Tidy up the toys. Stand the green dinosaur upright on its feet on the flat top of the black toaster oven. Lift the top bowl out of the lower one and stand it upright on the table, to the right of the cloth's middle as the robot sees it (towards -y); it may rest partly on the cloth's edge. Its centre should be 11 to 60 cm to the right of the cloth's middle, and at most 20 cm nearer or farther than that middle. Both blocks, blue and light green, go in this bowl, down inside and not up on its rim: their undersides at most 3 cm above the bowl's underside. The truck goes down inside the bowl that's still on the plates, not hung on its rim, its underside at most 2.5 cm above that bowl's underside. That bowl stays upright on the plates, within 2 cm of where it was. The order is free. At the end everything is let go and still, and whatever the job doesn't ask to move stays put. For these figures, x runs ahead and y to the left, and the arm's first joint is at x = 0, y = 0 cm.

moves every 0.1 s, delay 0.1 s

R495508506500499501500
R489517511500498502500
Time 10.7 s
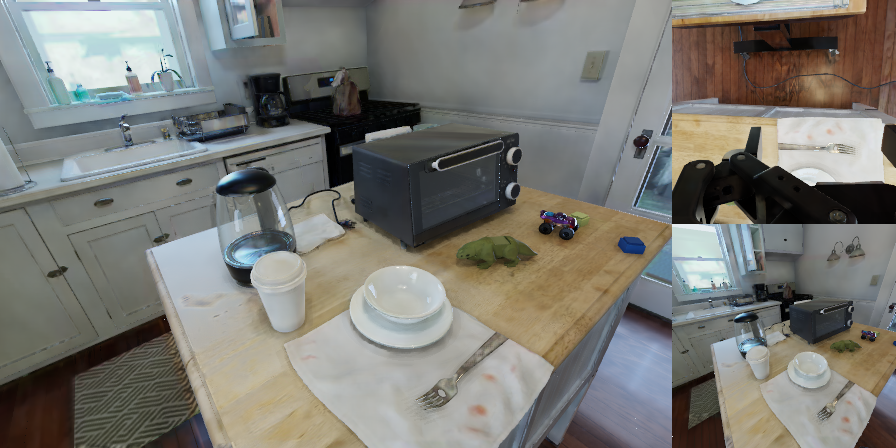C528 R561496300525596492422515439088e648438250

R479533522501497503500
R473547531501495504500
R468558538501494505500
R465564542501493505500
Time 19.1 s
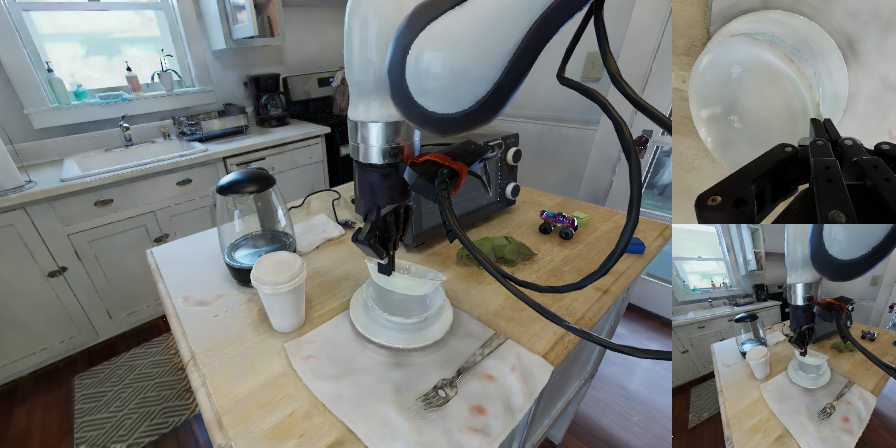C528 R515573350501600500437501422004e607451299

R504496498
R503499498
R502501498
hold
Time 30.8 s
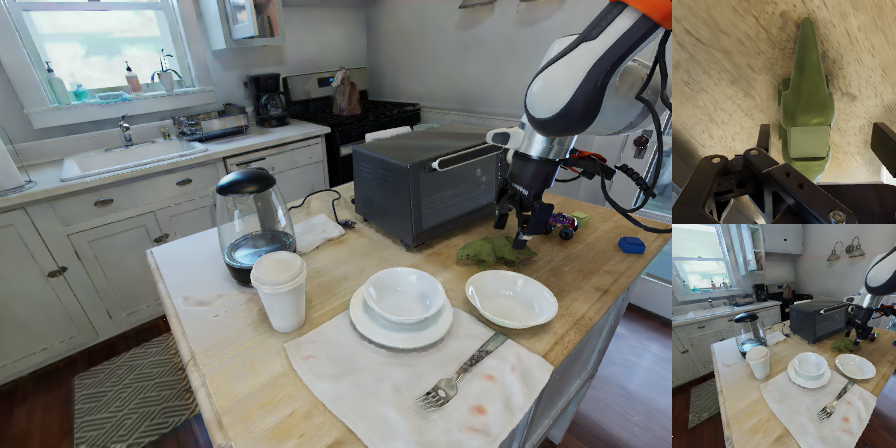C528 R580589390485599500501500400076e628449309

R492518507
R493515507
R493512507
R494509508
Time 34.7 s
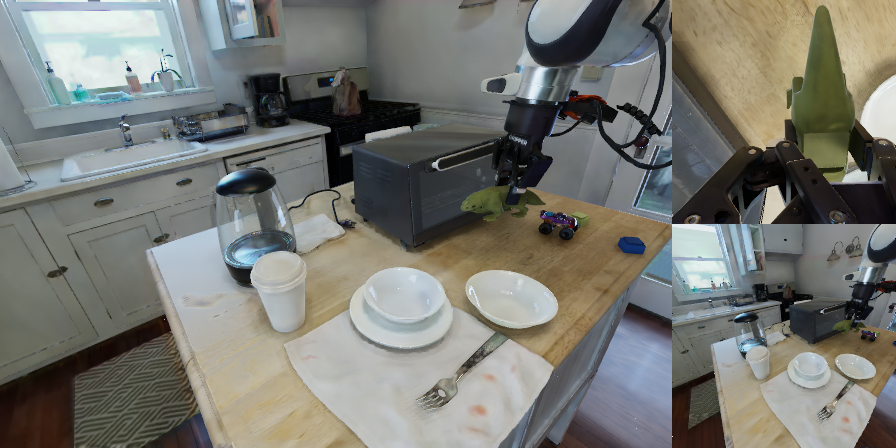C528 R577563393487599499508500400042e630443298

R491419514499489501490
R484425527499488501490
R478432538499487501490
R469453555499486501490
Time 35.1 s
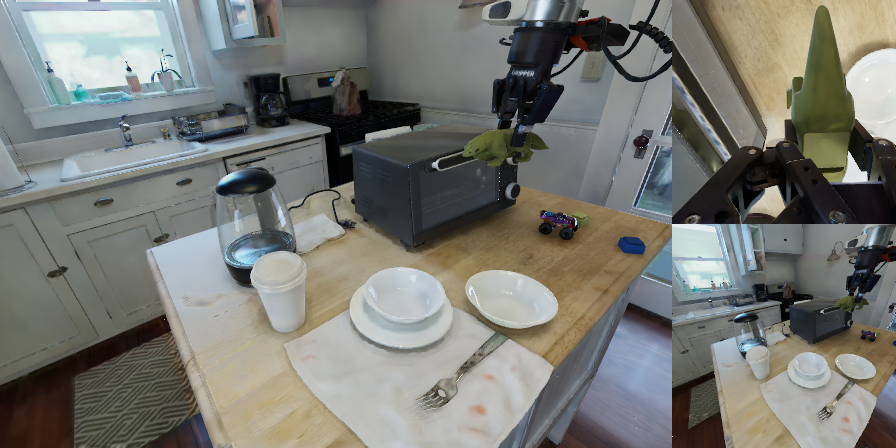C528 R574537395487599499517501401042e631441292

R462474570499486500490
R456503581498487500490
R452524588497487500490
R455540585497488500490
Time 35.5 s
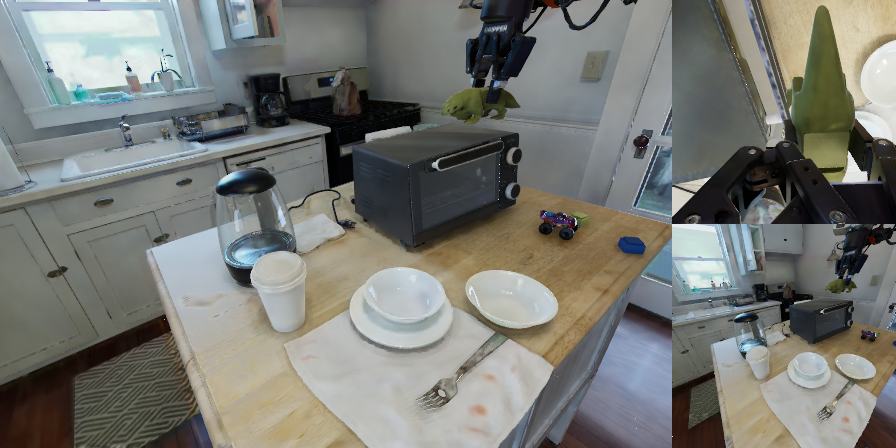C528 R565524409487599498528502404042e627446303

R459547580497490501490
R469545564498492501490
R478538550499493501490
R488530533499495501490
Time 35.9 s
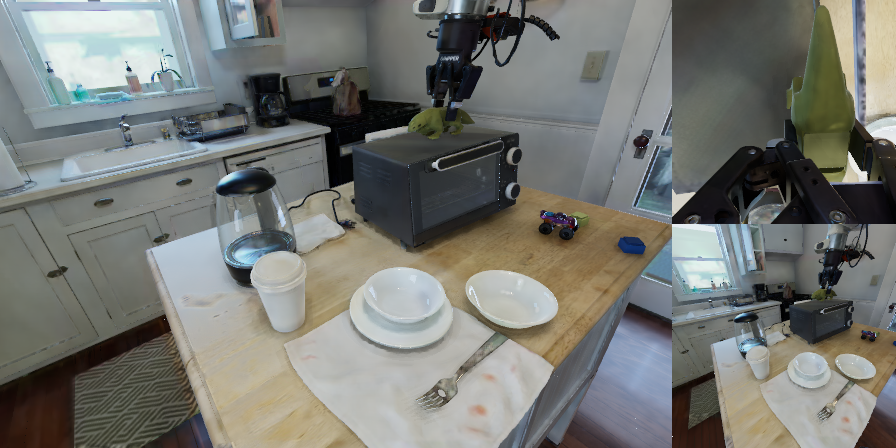C528 R554535427488599495536500407042e619462323

R495524520499496501490
R499516513500497501490
R501511509
R501508508
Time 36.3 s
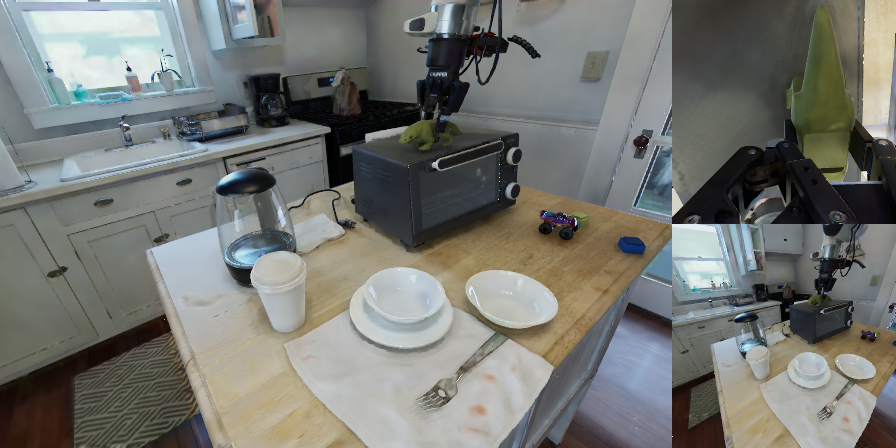C528 R551541431488599494538500407042e616470329

R501507508
R501508508
R502508508
R501508508500498500518
R501507507500499500518
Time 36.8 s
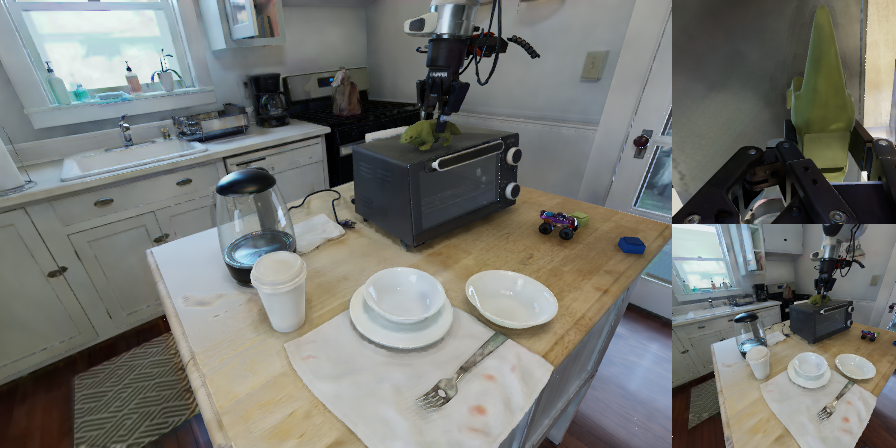C528 R551541432488599495539500408042e616470329

R500505505499499501518
R500502502499500501512
hold
R501499498
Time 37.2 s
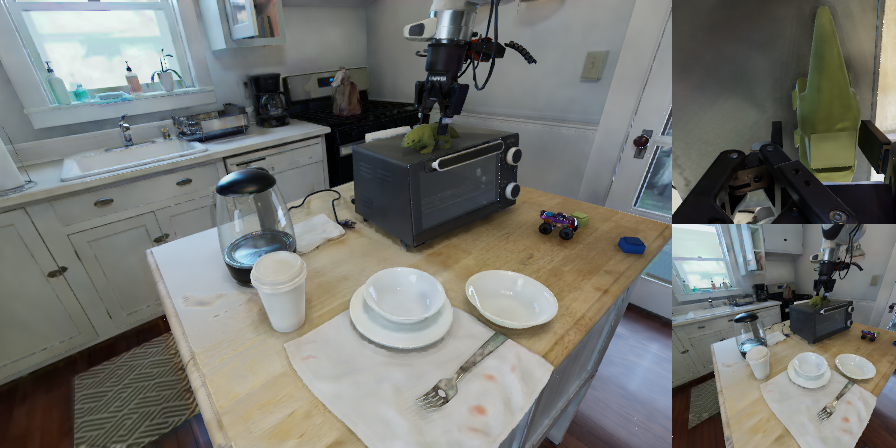C528 R551543434487599495540500408060e616473331

R500499497
R500499497
R500500498
hold
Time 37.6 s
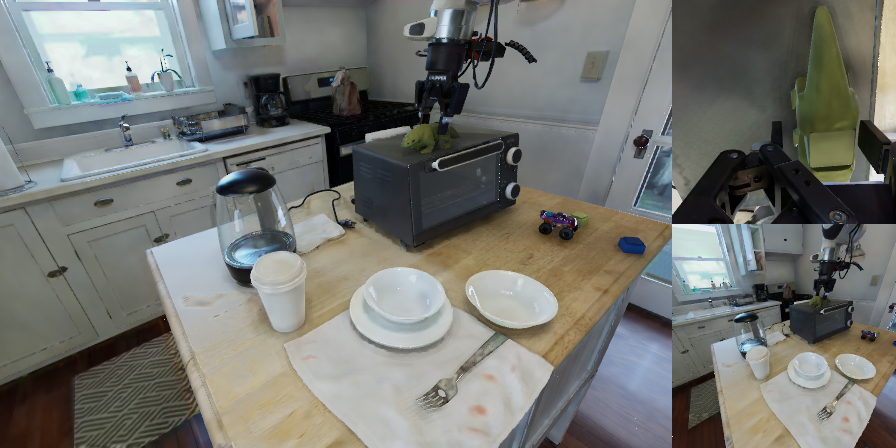C528 R551543433487599494540500408060e616473331

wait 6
R503489499
R506478499
R517462499500500499500
R527450498
R546444497502499498500
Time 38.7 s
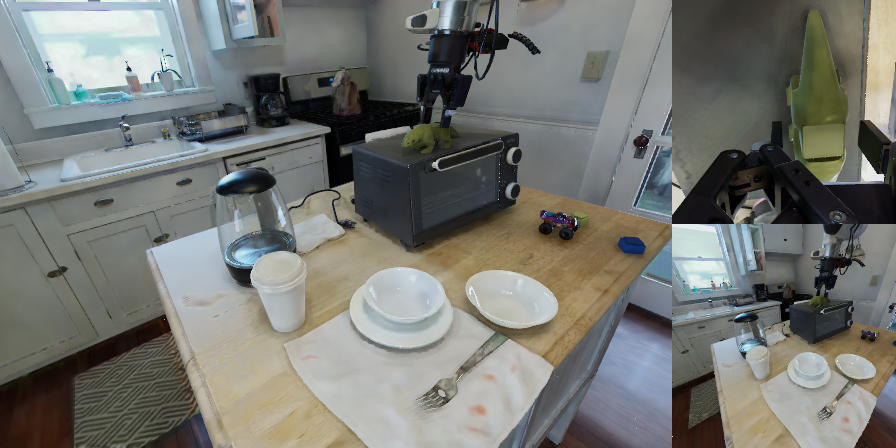C528 R553537433488599494540499408060e617472331

R561443494502498497500
R576462491502497497500
R585483487502497496500
R589507483501497496500
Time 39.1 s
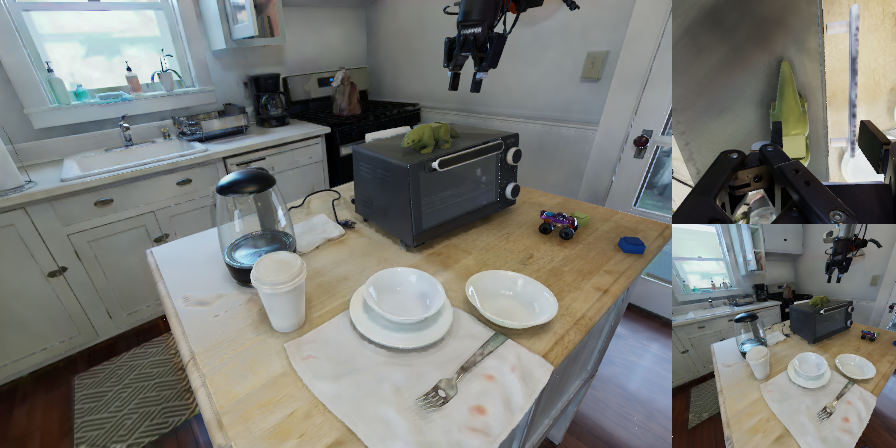C528 R570522434489599496541500409060e623465327

R588523481501497497500
R585534480502497497500
R581539479502498498500
R575545479502498498500
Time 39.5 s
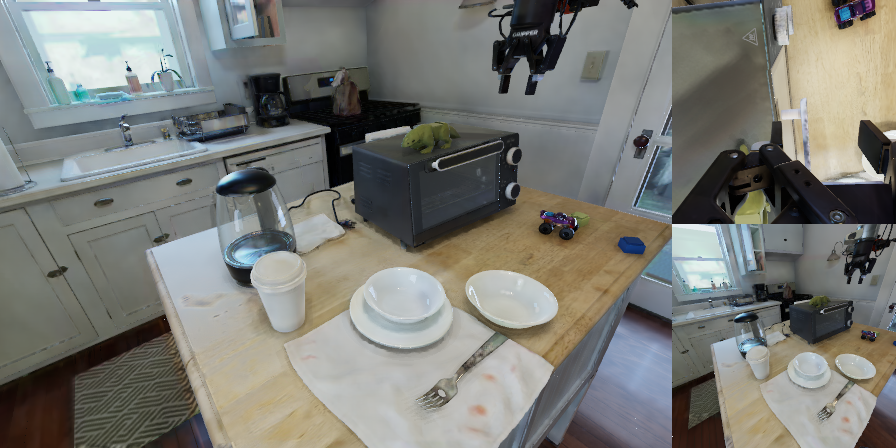C528 R597528432494600495543499410060e633456320

R571548480503497498500
R564555481503497499500
R560559483504497498500
R553565485504497498500
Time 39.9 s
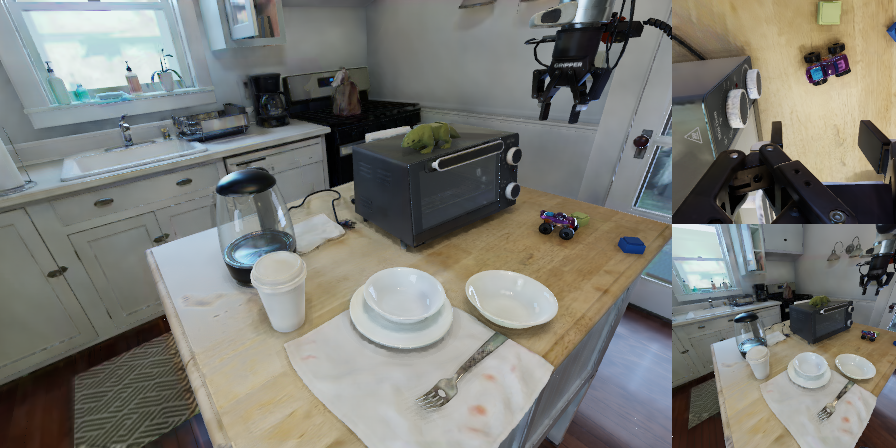C528 R619544429496600496544498410060e639452316

R547568486504497498500
R541570489504497497500
R536572493504497497500
R529564497503497497500
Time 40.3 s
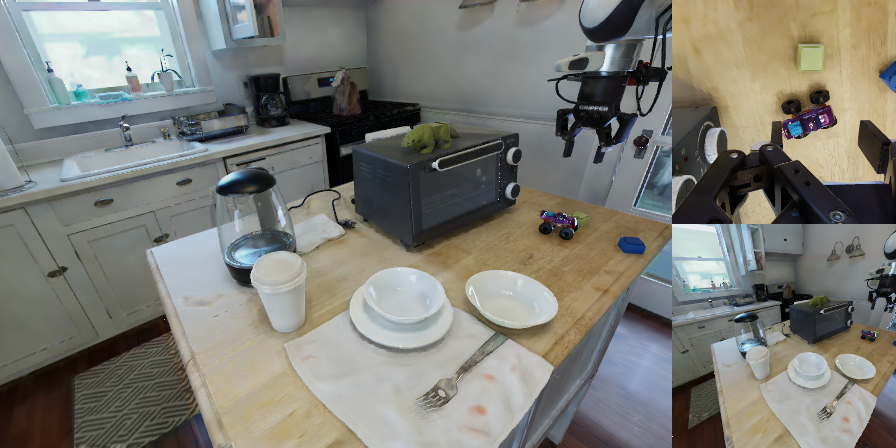C528 R634565425498600497545498411060e642453317

R523555499503497498500
R514533502503497499500
R508515504503498499500
R504502505503498499500
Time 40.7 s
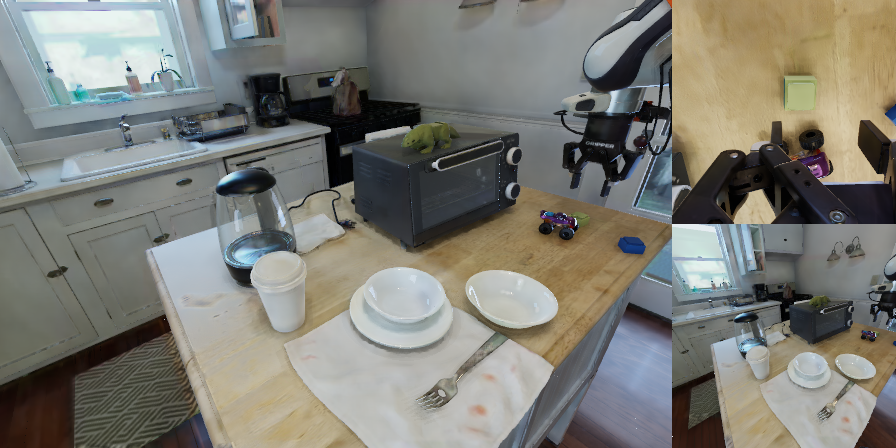C528 R640581423499600497546498411060e644456321

R503497505503498499500
R503497505503498499500
R502497504503498499500
R502497503
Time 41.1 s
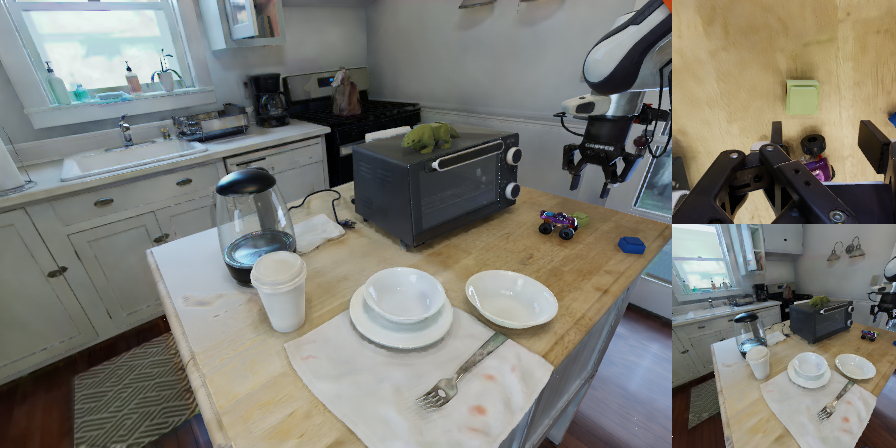C528 R641582424499600498547499412060e644457322

R502498500
R501498499
R501499498
R501499497
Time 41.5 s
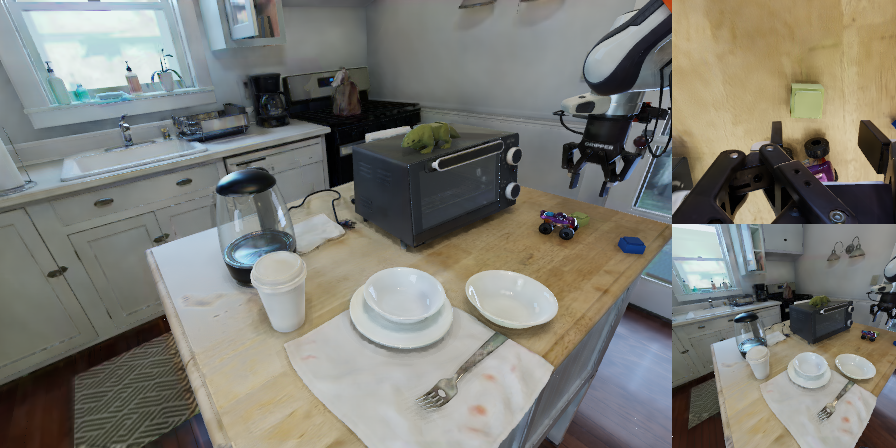C528 R641582425500600500548500412060e644457322

R501499497
R501499498
hold
hold
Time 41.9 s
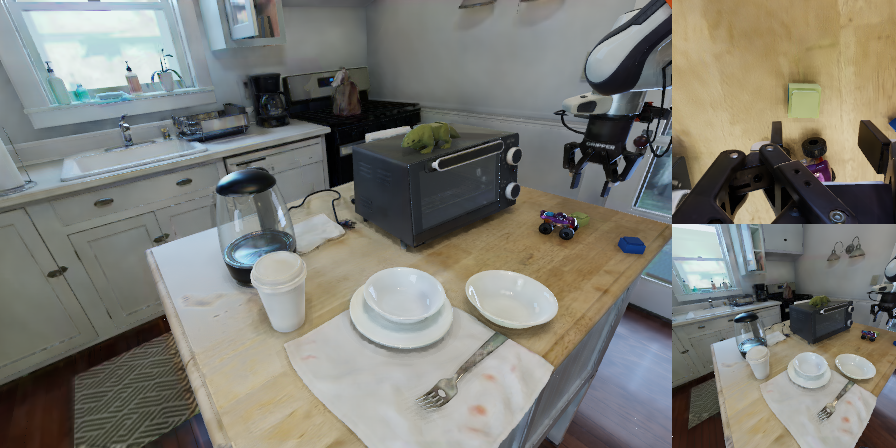C528 R641581425500600500548500412060e644456321

hold
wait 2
R500514502500502500500
R501526504
R500526504500503500500
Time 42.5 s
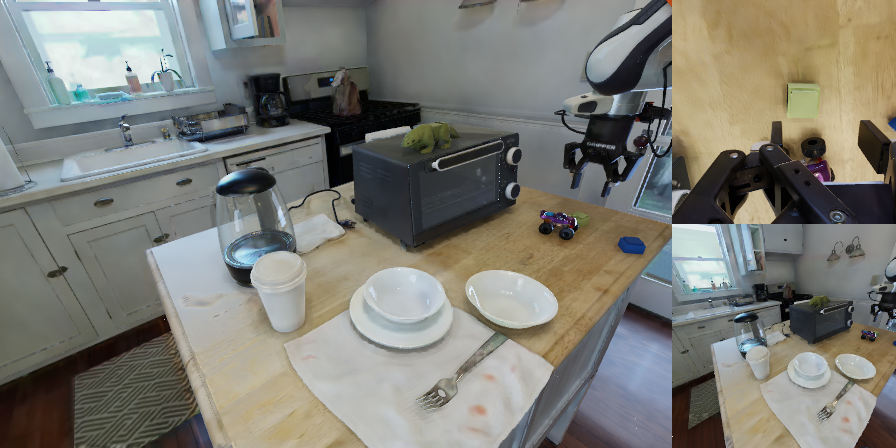C528 R641582424500600500548500412060e644457321

R500531506499503500500
R499532507499504500500
R499531508500504500500
R499526509500504500500
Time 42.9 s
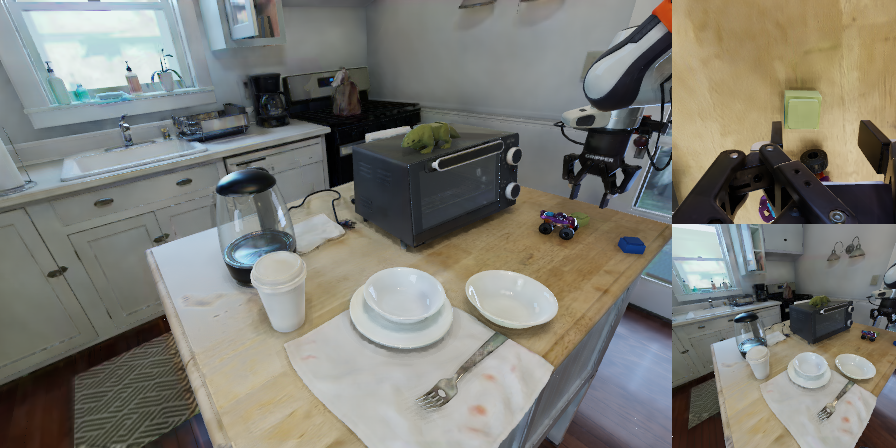C528 R642589424500600500547500412060e644459324

R499523509500503500500
R499519508
R498517509
R498516509
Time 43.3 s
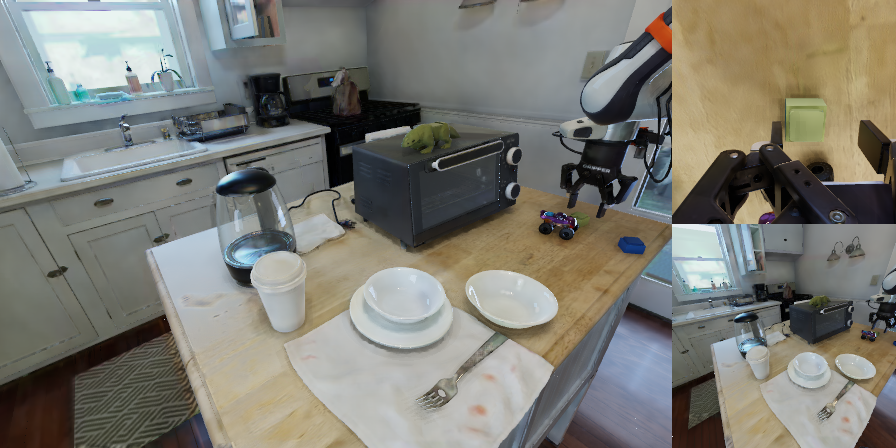C528 R642595424500600500547500411060e644461327

R499517509
R499517509
R499517509
R499514509
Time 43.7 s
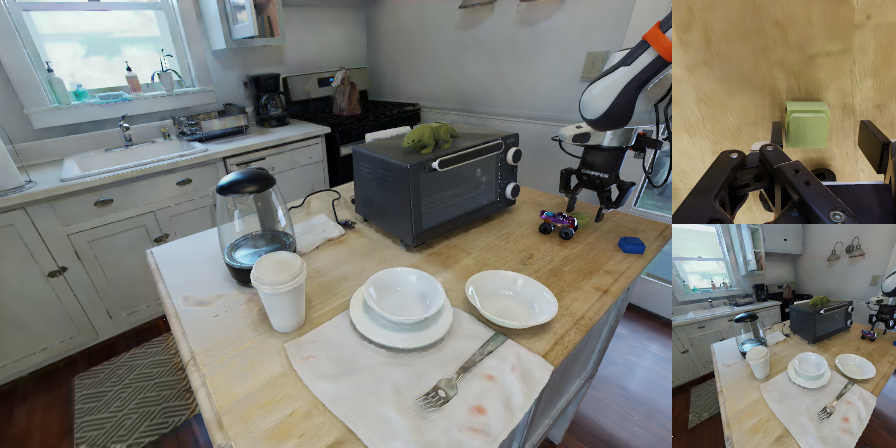C528 R642597424499600500547500411060e645462328

R499510509
R499508509
R499507509
R499507509500503499460
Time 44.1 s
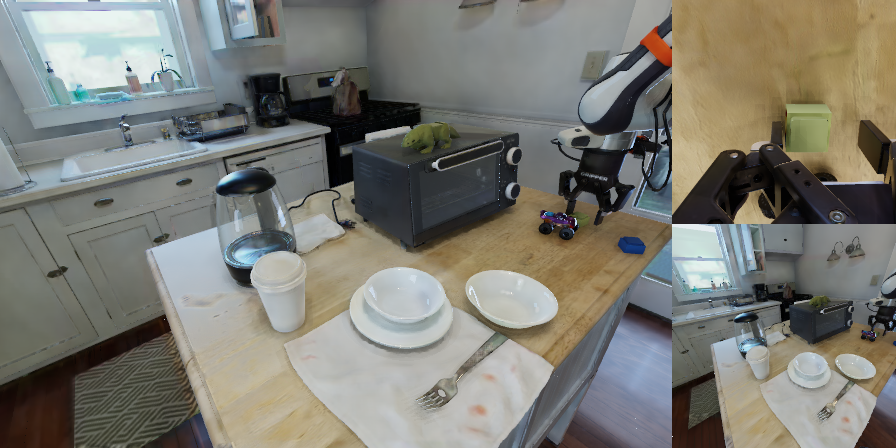C528 R642598424499600500547500412060e645463328

R499507509500503499460
R499507508500502499460
R498505506499501500460
R498503503499501500463
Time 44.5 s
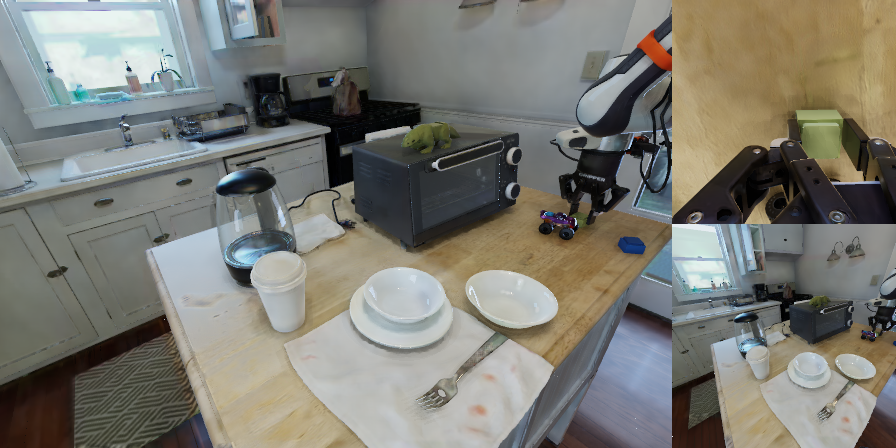C528 R642599425500600501545500411034e645465329

R498502500499500500469
R499502498499500500469
R499502497499500500469
R499502497
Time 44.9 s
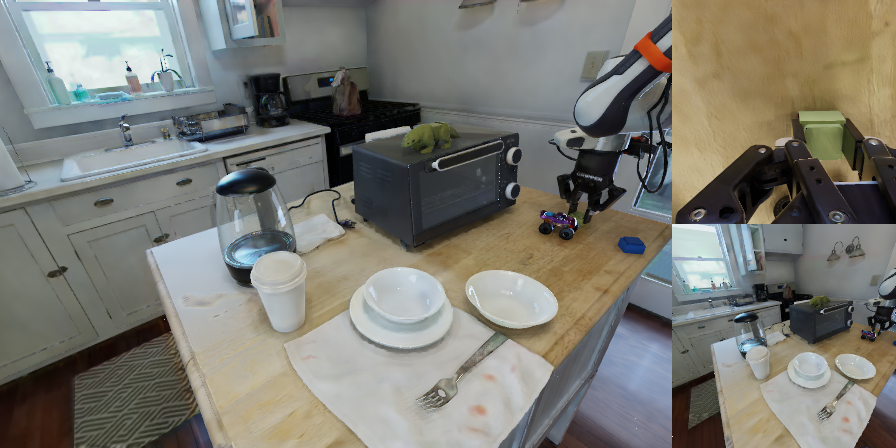C528 R642600427500600501544501410032e645465330

R499502497
R499502497
R499502497
R499502497
R499502497
R499502497
R499502497
R499502497
R499502497
R499502497
R499502497
R500490494499502500490
R501479490499504500490
R507460476499513500490
R513442462500520500490
R508433445501532500490
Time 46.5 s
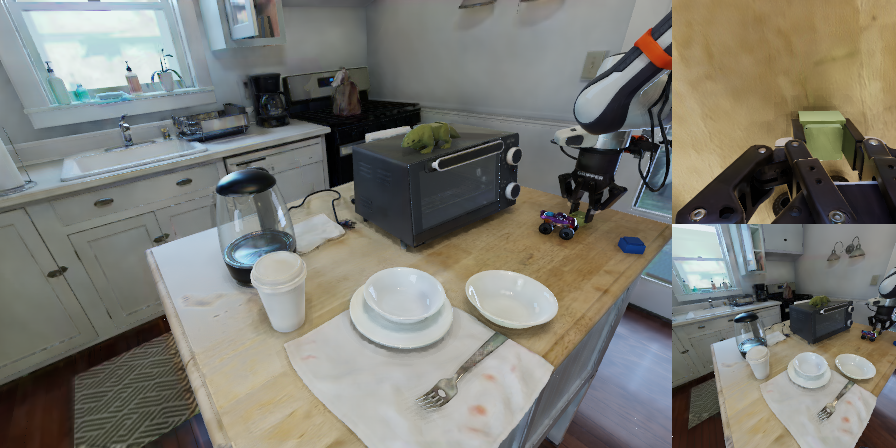C528 R642597425501600499538499407032e644463328

R500431430501540501490
R479443417501543501490
R462455410502542501490
R448470409502538501490
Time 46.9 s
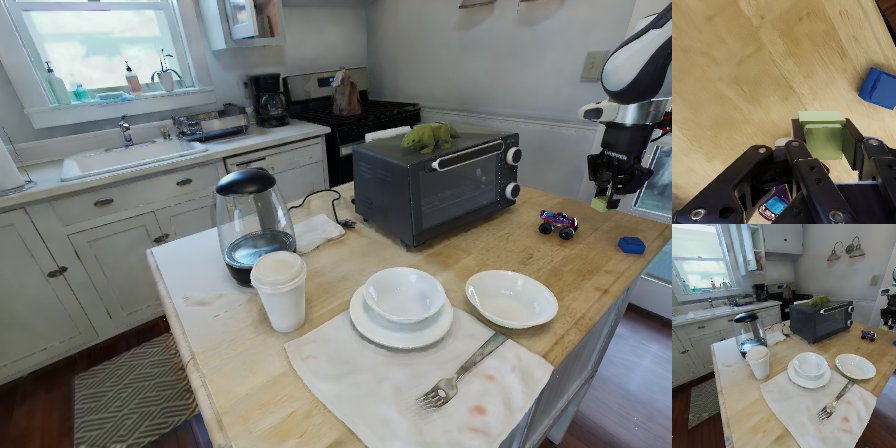C528 R642583411502600498500498400032e642451314

R441480412503535501490
R440487418504535501490
R440491422504536501490
R441492425505536501490
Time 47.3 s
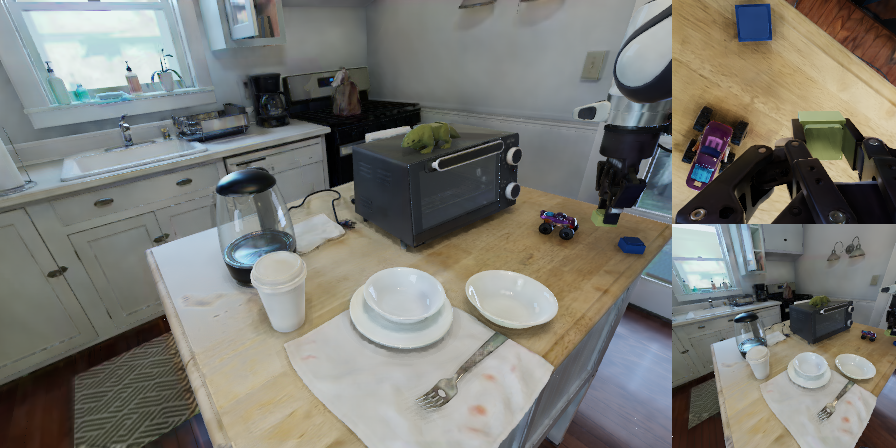C528 R623580387502600496463497407032e638442297

R442492427505536501490
R441493430505534502490
R441494432505533502490
R438498439505535501490
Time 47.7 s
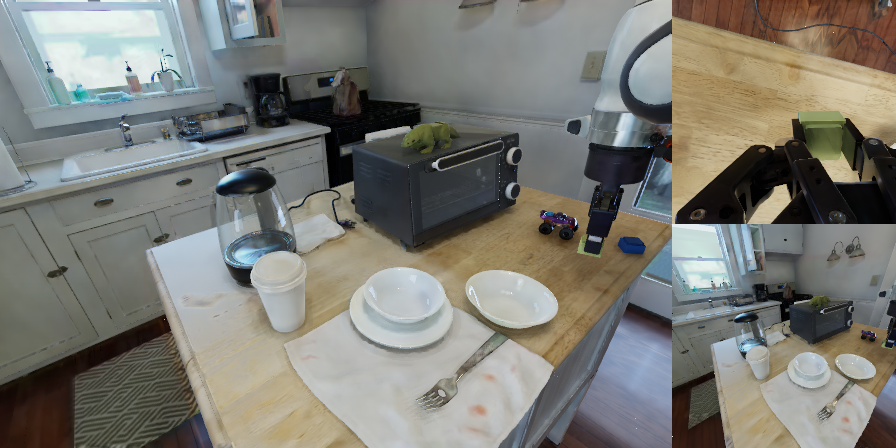C528 R603581366502600496433498426032e635439286

R436503445505538501490
R438511464504541501490
R440519482504543501490
R450527501503537502490
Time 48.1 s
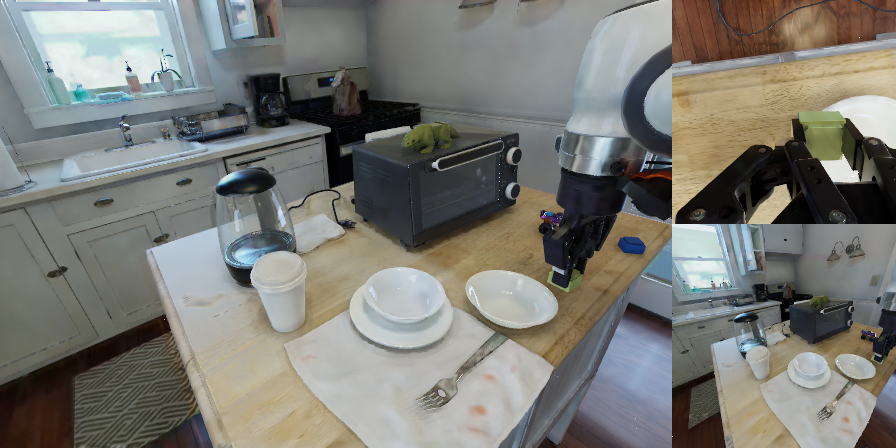C528 R582583350502600498410501457032e631438282

R456533513502530502490
R469532515501520502490
R480528513500512502490
R490523510500506501490
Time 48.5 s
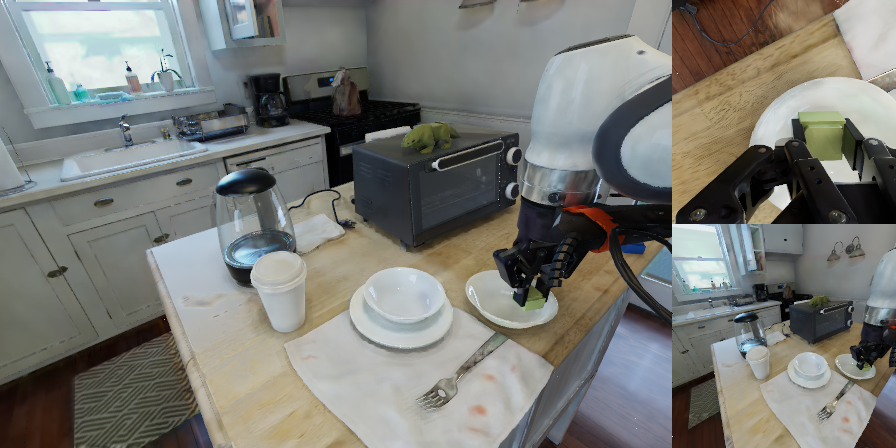C528 R569593350501600499401501486032e625442294

R496517508501503501490
R498509507
R498502505
R499497505503500501490
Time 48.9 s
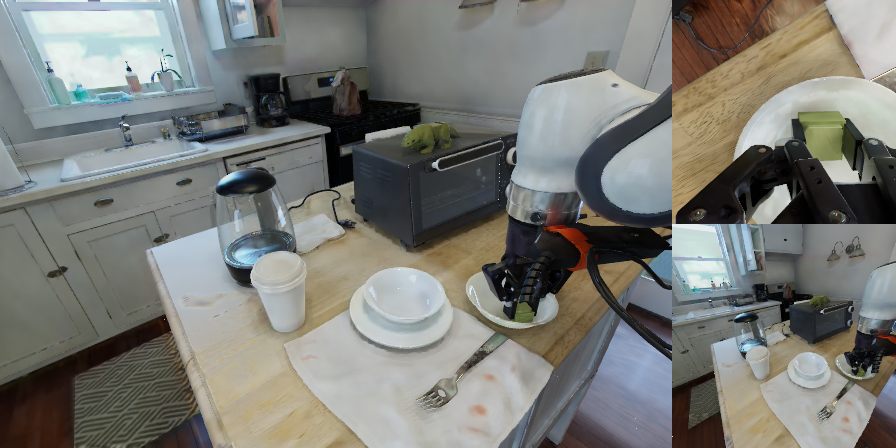C528 R569598350501600497401501489032e622445300

R500496504
R500496504502500501518
R500496504502500501518
R501496503502500501518
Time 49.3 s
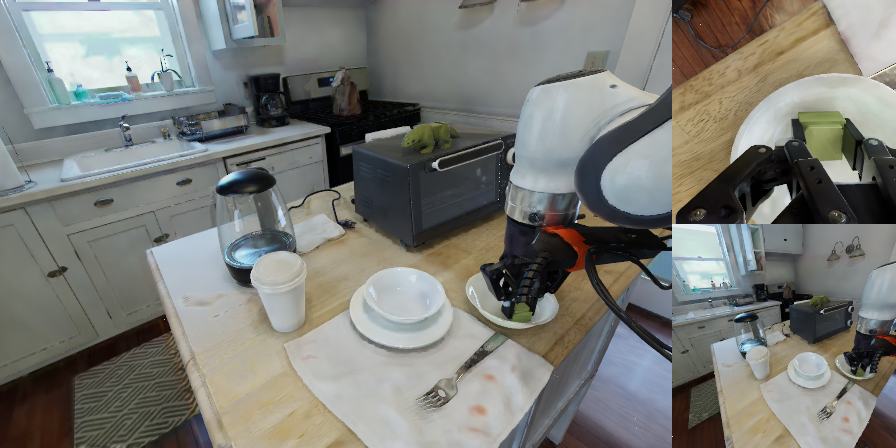C528 R568599351501600498401501489035e622445300

R501497502502500501511
R502497500
R502498499
R503498498
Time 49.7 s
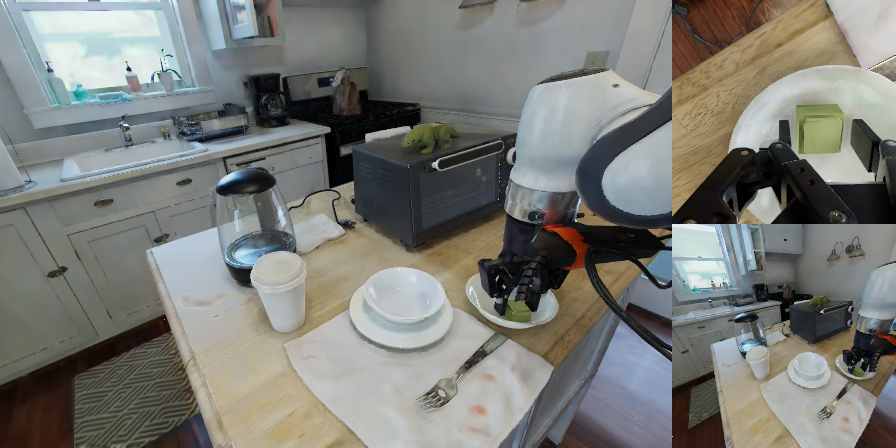C528 R568598352500600500401500489050e622445300

R502498498
R502497499
R502497499
R501497500
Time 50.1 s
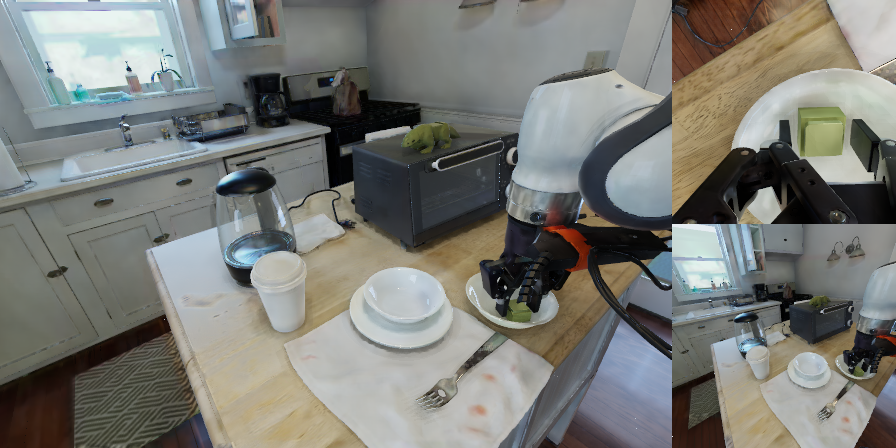C528 R568598352500600500401500489049e622445300

hold
hold
hold
hold
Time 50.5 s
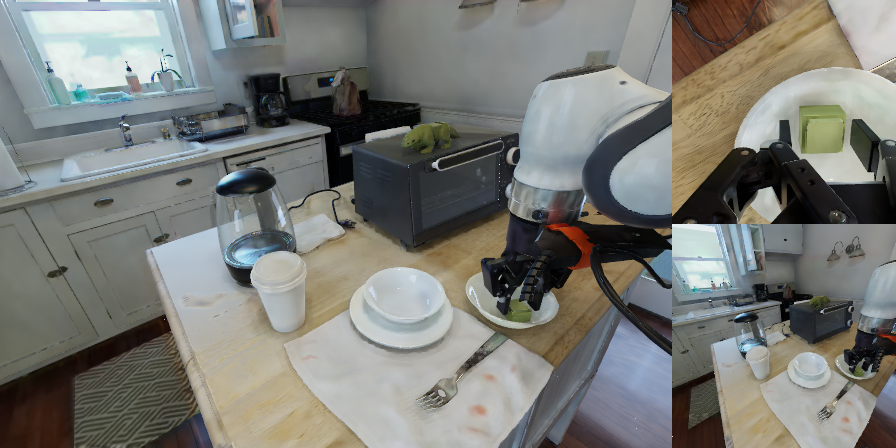C528 R568597352500600501401500489049e623444298

hold
R502491501
R504481502
R519471509499502500500
R533465515499504500500
R552467524499508500500
R566472530499511500500
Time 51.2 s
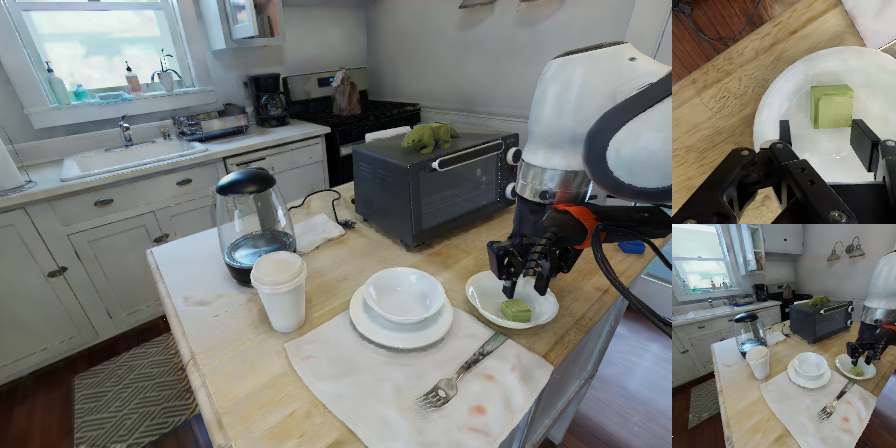C528 R573591356500600501400500493049e626442294

R574480533498511500505
R576487534498510500505
R574492534498508500506
R572494534498507501500
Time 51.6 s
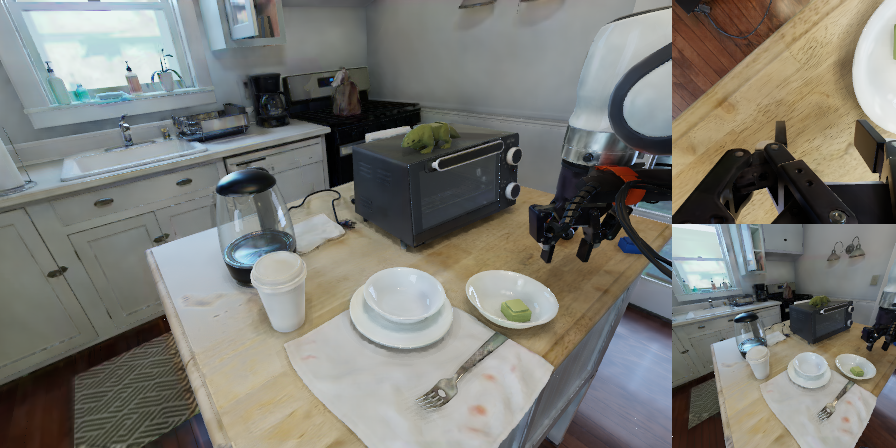C528 R595584367501600502400501507055e633440289

R571496535498507501500
R570495538497507501500
R569496540497508501500
R568498542497508502500
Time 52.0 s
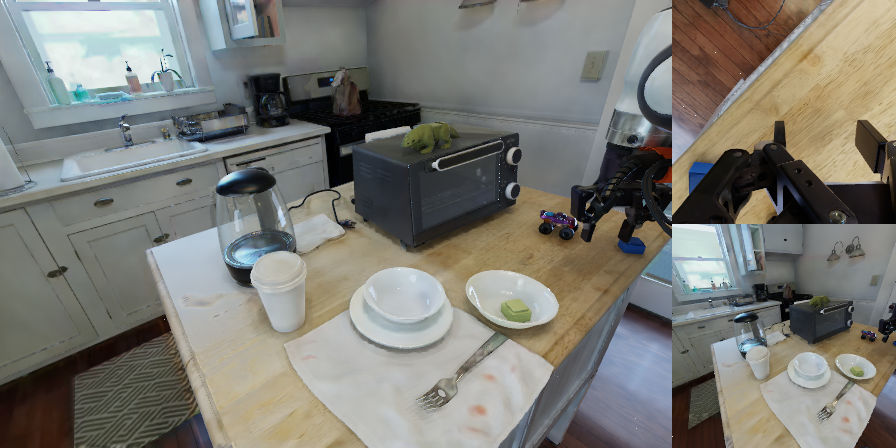C528 R618582377501600502401501516056e637440290

R566501543497508502505
R565504543497508502505
R555506538497507502505
R545508533497505502500
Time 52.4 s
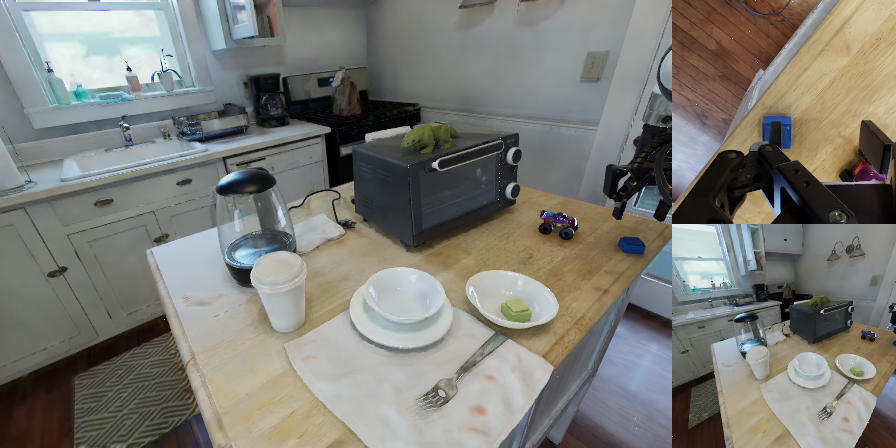C528 R640579388502600503404501527061e641441294

R526509523497502502500
R511509515497500502500
R502508509497499502500
R498507506497498502500
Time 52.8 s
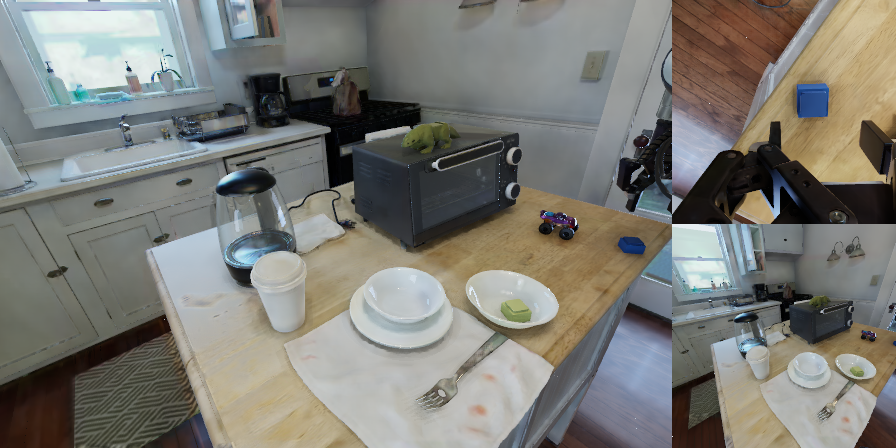C528 R649580394502600502405501532062e643442299

R498506505497498502500
R498506505497498502500
R498506505498499502500
R499505504
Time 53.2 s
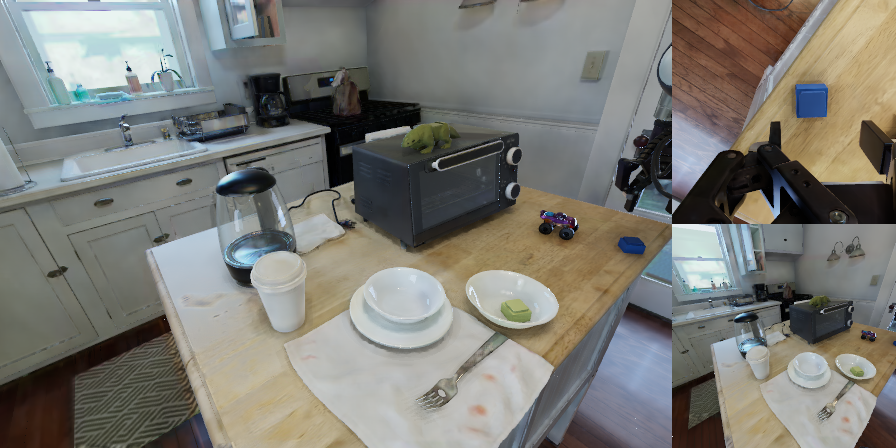C528 R649580394501600501405501531062e643443300

R500504502
hold
hold
R501498499
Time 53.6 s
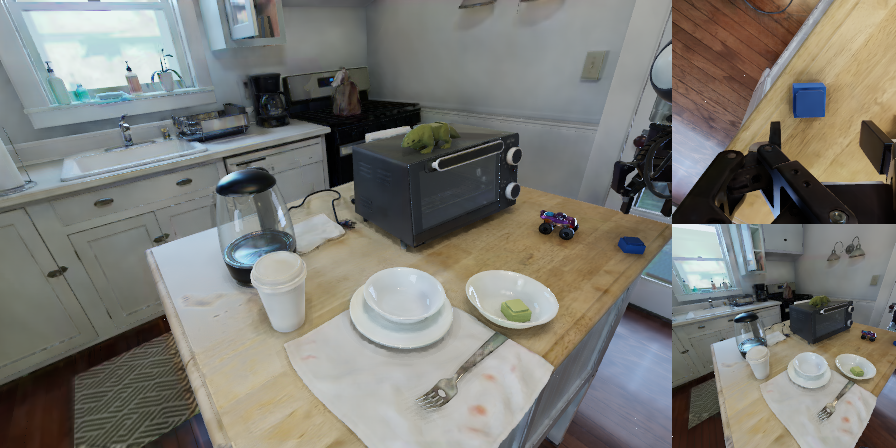C528 R649582395500600499405500530062e643444303

R500498499
R500498499
R500498499
R500498499
R500498499
R500498499
R500498499
R500498499
R500498499
R500499498
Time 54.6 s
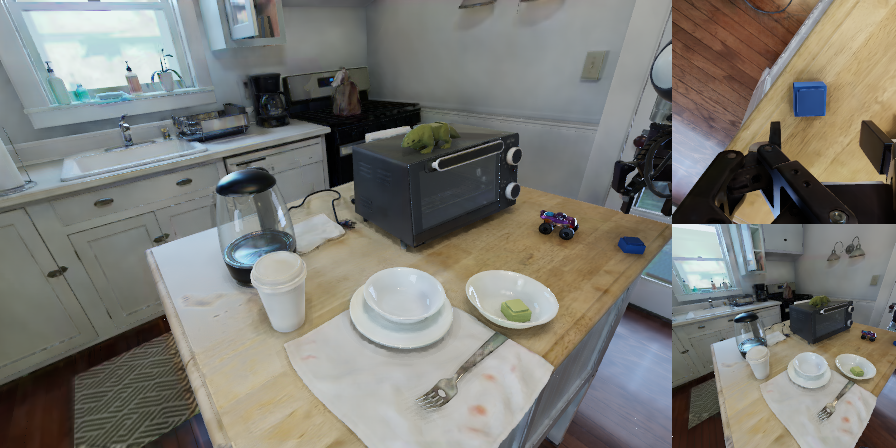C528 R649582396500600500405500530062e644444302

R500499498
R500500498
R500500498
R500501498
R500501498
R499513497500498500500
R498525497500496500500
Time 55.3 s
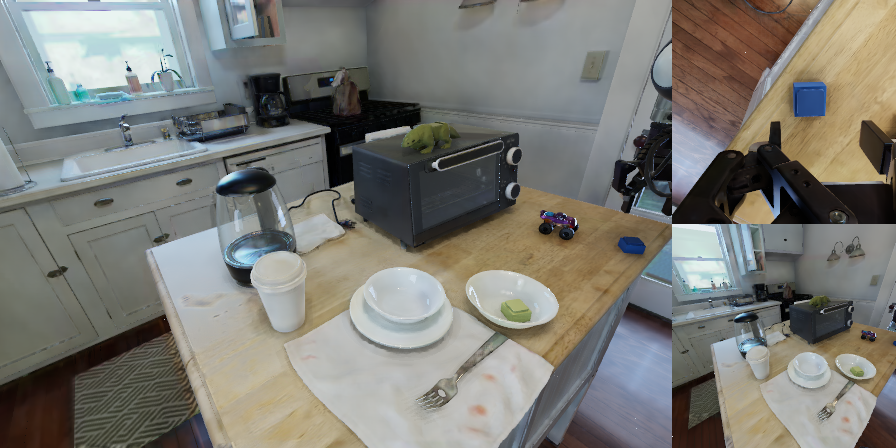C528 R649582395500600499405500530062e644444302

R498525499501496500500
R498531502501496500500
R499532505501497500500
R499532506501497500500
